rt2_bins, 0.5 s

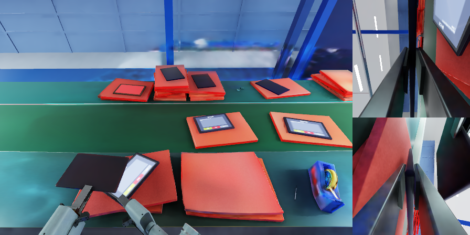R 432 227 98, 63 75 -20, 11 17 98, 10. L 435 344 177, 99 -17 -1, -1 0 -100, 9. Base. Camera 117 0 807, 77 0 -64, 0 -100 -1

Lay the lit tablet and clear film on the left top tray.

0 129 133 127 128 128 129 255 128 128 128 128 128 128 255 128 128 128
